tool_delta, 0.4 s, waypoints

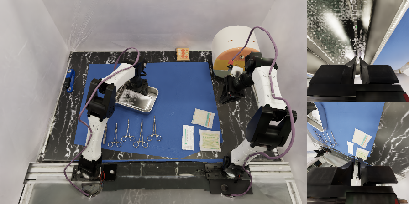R 301 773 458, -42 89 15, 91 42 1, 13. L -67 925 598, 5 99 10, 35 -11 93, 7. Camera 944, -2 86 50, 100 2 0

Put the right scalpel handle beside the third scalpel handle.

R500500500500500500499 L500481499507500501500
